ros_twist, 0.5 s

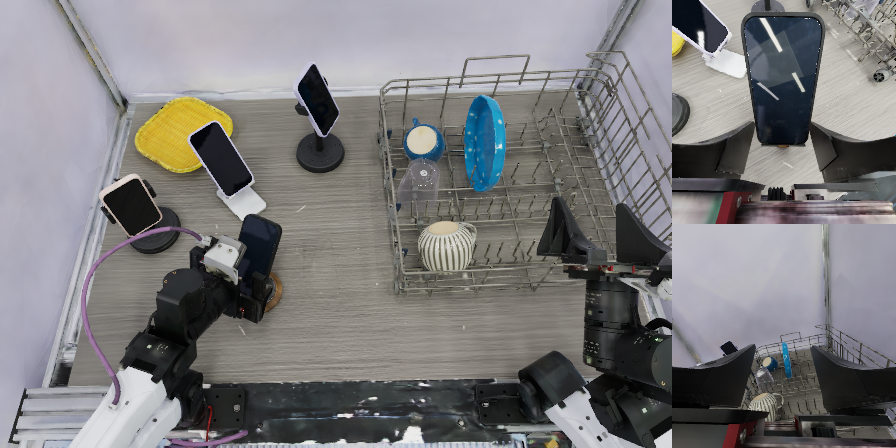R 177 -308 373, 89 -9 44, 1 -98 -21, 87. L 219 205 86, 80 -41 -43, -45 -89 2, 87. Camera -161 16 945, 50 2 -87, -1 -100 -3

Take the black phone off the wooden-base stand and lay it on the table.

right_twist: {linear: {x: 0.000, y: 0.000, z: 0.000}, angular: {x: 0.00, y: 0.00, z: 0.00}}
right_gripper: {position: 0.087}
left_twist: {linear: {x: 0.001, y: 0.000, z: -0.002}, angular: {x: 0.01, y: 0.03, z: 0.01}}
left_gripper: {position: 0.087}
